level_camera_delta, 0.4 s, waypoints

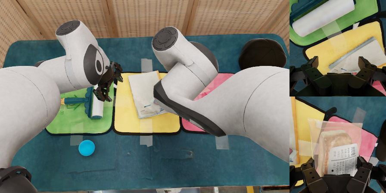R 166 702 357, 37 92 12, 87 -39 30, 72. L -123 728 329, 24 96 -11, 43 -1 90, 85. Camera 841, -1 92 38, 100 1 0

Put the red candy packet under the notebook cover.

R374535530499426502501 L361489482502501507500
